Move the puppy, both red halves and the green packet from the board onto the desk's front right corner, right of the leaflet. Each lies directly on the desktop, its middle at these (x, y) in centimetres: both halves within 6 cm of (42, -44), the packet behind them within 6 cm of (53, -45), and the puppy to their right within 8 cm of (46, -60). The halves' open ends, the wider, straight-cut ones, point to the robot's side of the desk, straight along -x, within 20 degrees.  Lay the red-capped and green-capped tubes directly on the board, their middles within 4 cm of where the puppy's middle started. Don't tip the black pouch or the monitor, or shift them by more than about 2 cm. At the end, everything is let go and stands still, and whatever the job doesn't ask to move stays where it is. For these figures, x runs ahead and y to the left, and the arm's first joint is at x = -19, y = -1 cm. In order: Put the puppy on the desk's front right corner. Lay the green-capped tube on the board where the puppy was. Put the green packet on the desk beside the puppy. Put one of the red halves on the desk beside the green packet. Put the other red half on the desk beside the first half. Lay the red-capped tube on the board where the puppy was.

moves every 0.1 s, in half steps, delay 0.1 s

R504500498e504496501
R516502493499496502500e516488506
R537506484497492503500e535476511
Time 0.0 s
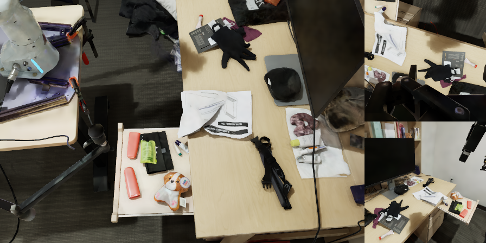C563 R453647453530595489473519594088e316592436

R564512471496488505500e561460518
R594518451495484506500e591446525
R621526432495480509500e622434530
R640540412494478510500e651430528
R655556390491474511500e677432524
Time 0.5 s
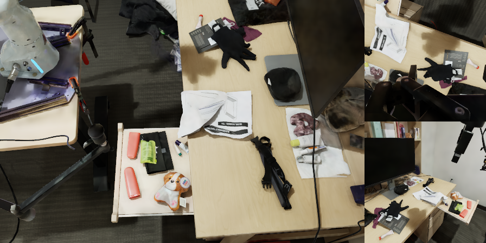C563 R464651447529595490465520592088e326586439

R665576367490472512500e698442513
R667598343488472514500e719456502
R662620318486470514500e732474486
R620592361488478511500e676488484
R611608347485478511500e678506472
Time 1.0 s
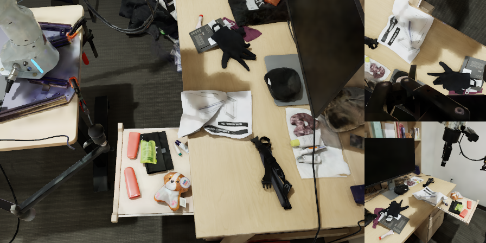C563 R489668422524597490451521584088e357578440

R600624326484474513500e683524461
R593654285480470514500e696544445
R569622328484476513500e654540455
R555644314483476514500e656558443
R539658308483472514500e650574431
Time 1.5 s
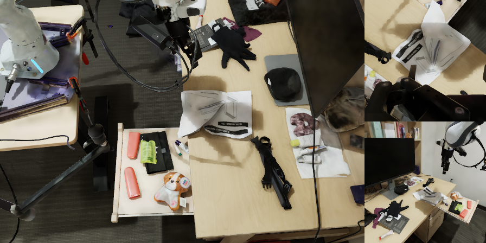C563 R502692391517597485438523575088e387581433

R519682283480468517500e652594416
R511640332484476513500e614578434
R497650330483474514500e608590429
R484652337484472516500e596600427
R464662328483468517500e590610422
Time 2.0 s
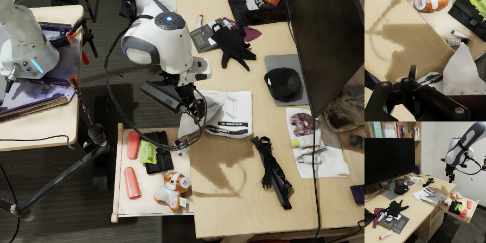C563 R501722359510597479426522564088e409595421

R449668328485470518500e581618417
R445656346486472517500e567614423
R451632375487474515500e551602433
R465600405488478511500e537582450
R483562436491482508500e524558468
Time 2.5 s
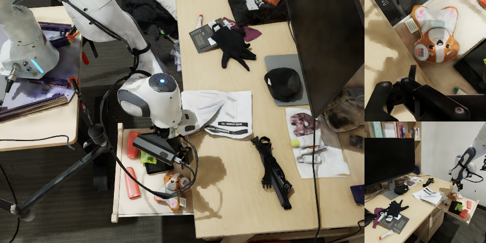C563 R488751333503596473415517551088e421612408

R500528460495488503500e514532483
R508506475496490502500
R510494482496494499500
R507492485
R506494487
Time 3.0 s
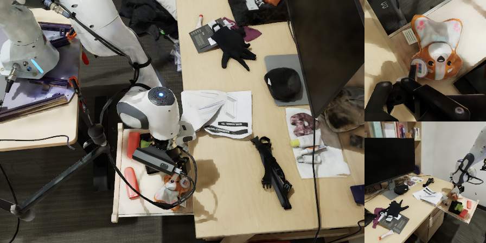C563 R487758328502596471413516546088e424618405

R503496487
R503496490
R502498494
hold
hold
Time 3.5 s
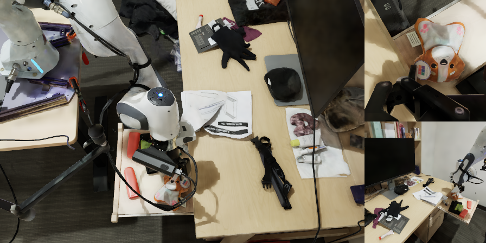C563 R487757327503595470412517545088e424619405

hold
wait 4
R500520494
R499540489
R501562480
R502578473
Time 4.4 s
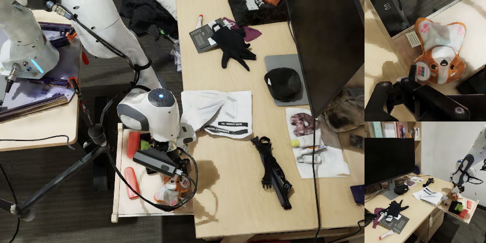C563 R487759326502595469412516544088e425621404

R503582469
R506582468
R509574471
R511566475
R512556479
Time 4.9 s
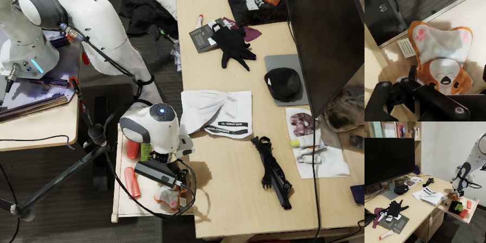C563 R486773322501595468412516544088e428632400

R514548483
R512532489
R512520495505502497500
R510510498505502497500
R507504501505502497500
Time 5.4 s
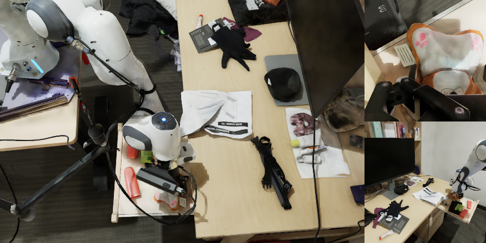C563 R487779319501595468412516544088e429639398

R505504504505502497500
R503504505505502497500
R502504504
hold
R499500502502500501460
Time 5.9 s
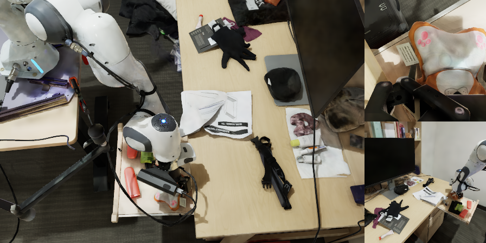C563 R488780319503595469412517545088e429640397

R499500502502500501460
R499500504502500501460
R497500503502500501460
R497500503500500503460
R496500502500500503460
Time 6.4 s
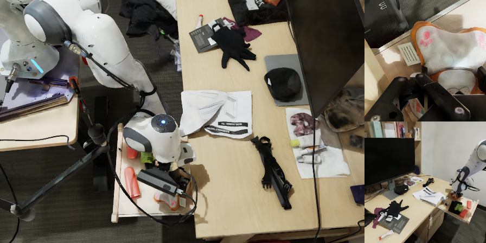C563 R488780319503595470412517545061e428640396

R496500502500500500460
R499498502500500500460
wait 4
R496482502
R494466500
R490438502
R483412501
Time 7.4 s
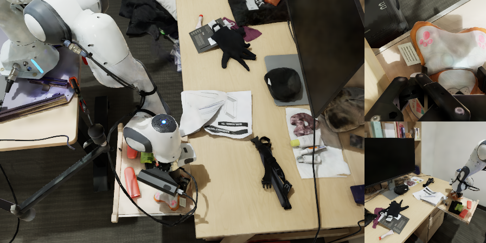C563 R488779319503595470412517545061e428638397

R476394503
R469384505
R467394508
R467410511
R470440511
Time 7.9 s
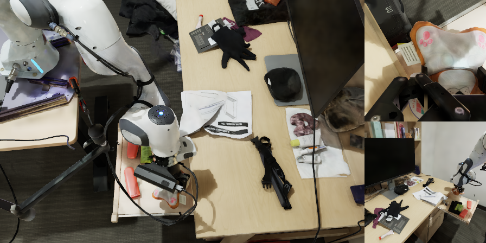C563 R488764318504595470412518545061e425628398

R474464509
R478480508
R481488504
R486488501
R494488498
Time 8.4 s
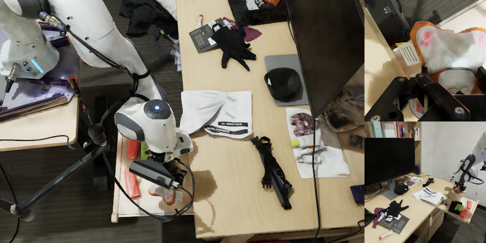C563 R485759319503596471412516545061e423622400

R500490497
R503494497
hold
hold
hold
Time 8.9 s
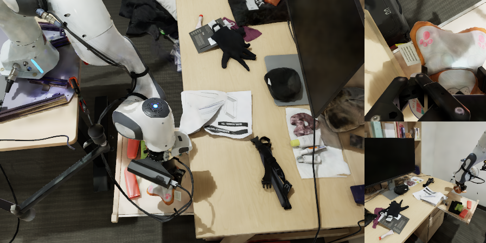C563 R484757319502595470412516545061e422620400

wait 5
R501504498
R501504498
R525502489498498499490
R547498479498494499490
R572496467498490496490
R592496460498486496490
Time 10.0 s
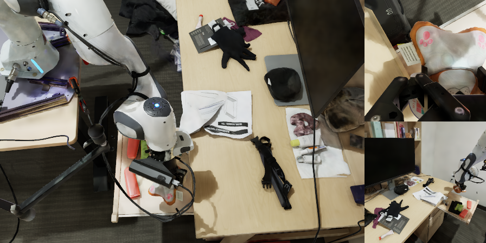C563 R486756318503595469412517544061e422621400

R597500456498484496490
R598504452500482494490
R599506448500482494490
R595508447500482494490
R599506445500482494490
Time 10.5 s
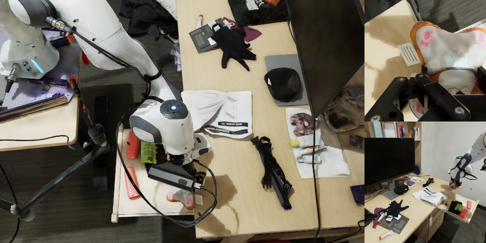C563 R502753313508594467409521537061e425628398

R598506446502482494490
R592506450502484494490
R574508455502486494490
R561520462502488494490
R550530469502488494490
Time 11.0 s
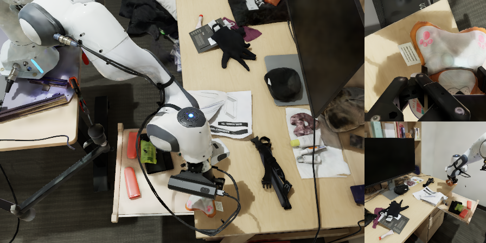C563 R516752306513593467407523529061e426639394

R542536472502488494490
R536534476502488494490
R528528479502490494490
R521524484504492495490
R514524486504494495490
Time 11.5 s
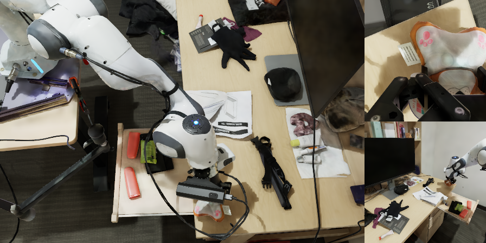C563 R521756304516593466406525524061e427648392

R512524489505494497490
R509526489505496497490
R508522491505496497490
R508518491505496497490
R506512492505496497490
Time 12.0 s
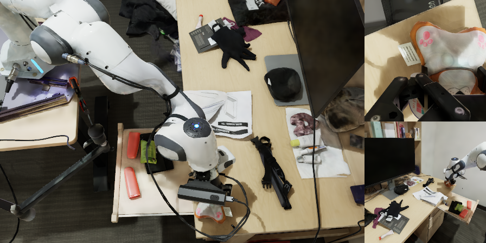C563 R522759303516593466406525523061e427653391

R506508492505496497490
R505506494505496497490
R505506494505496497490
R504506493505498497490
R502504494503498497527
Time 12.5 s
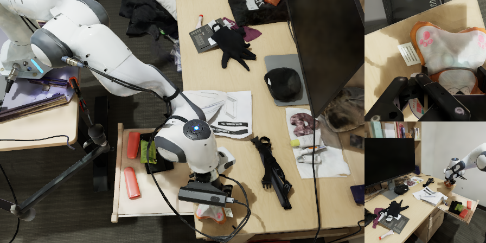C563 R522760302517593467406525522061e427654391

R503504500503500497527
R503502503501500498527
R503500505500500500520
R502500504500500500511
hold
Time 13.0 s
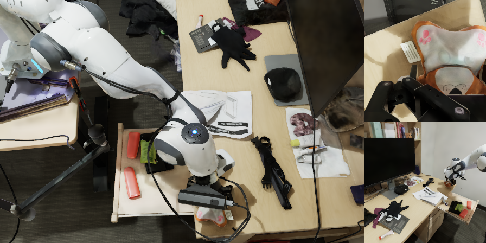C563 R523761302519593469406526522087e426656390

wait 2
R495476506
R494452510
R481424531504506501500
R465402554510514503500
R445406577515522504500
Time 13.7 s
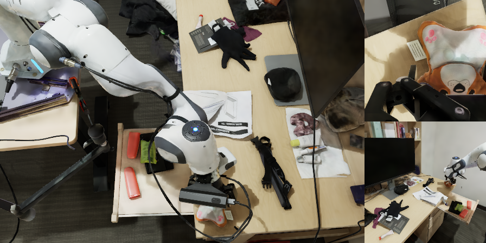C563 R524756302520593469407527523088e426652390

R430416592519528506500
R420434598519530508500
R412446598519530508500
R409450598519530506500
R408452593519530506500
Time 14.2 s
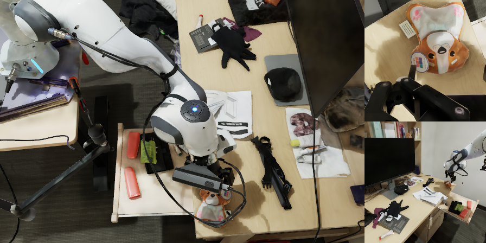C563 R520744315516596476410524537088e425632395

R406458596519532506500
R408464600519534506500
R410470600519534506500
R413488600519534503500
R415504598520534501500
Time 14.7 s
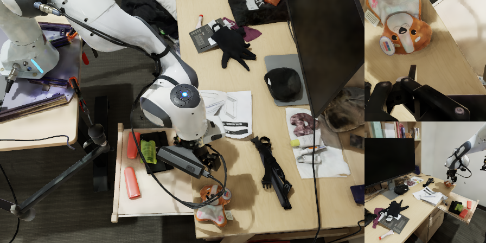C563 R510740330511598486417517554088e421618400

R420514592518532500500
R428526586515530497500
R436536579515530494500
R441540573514528493500
R442544569514530493500
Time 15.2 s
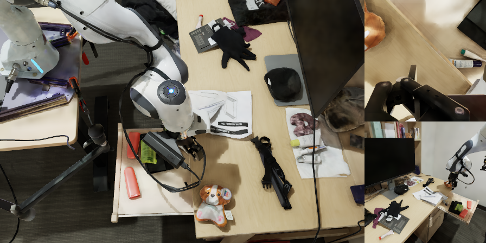C563 R500747345510599497427509568088e418613403

R443546564514530493500
R446544561512528495500
R455548553512528495500
R465550544511526493500
R474548533510524495500
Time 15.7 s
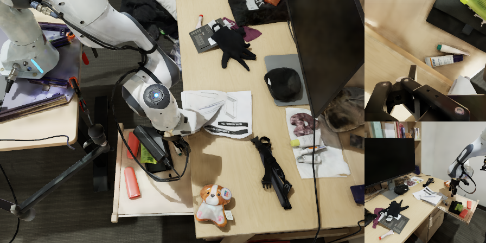C563 R493758356512599505438503578088e417613401

R479544524508522494500
R484534516505518497500
R489528509504516495500
R493522505501514496500
R497518503501512496500
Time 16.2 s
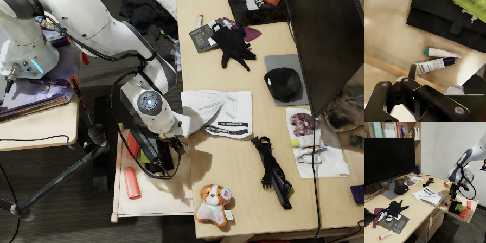C563 R490766361515598510445500584088e418617398

R496518502501512496500
R497516500501512496500
R498516499501510496500
R500516497500510497500
R501510496500508497500
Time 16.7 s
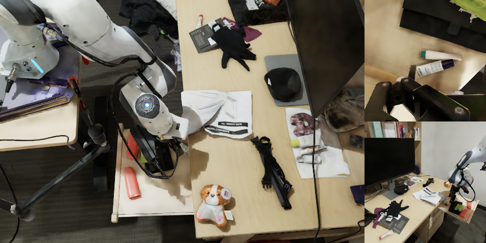C563 R490770363517598512449499586088e418619396

R502506494498508499500
R504500493498506499500
R504498493498506499500
R501498493498506499500
R500498494498506499500
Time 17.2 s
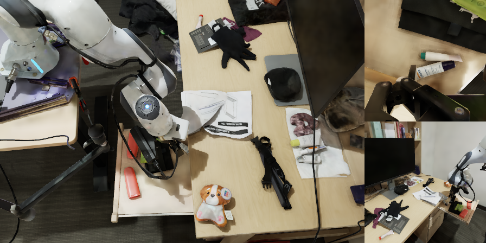C563 R490771362517598512449498586088e418620395

R500500494
hold
hold
hold
hold
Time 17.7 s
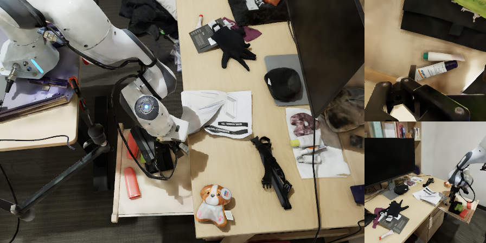C563 R491771362518598511452499588088e418620395

R496498502
R496498502
R496498502
R496498502
R496498502
R496498502
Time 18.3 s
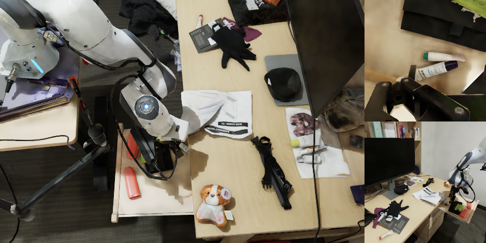C563 R491771362518598511452499587088e418620395

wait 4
R504518501
R509540502
R513558503
R517574501
R521574500
R525570495
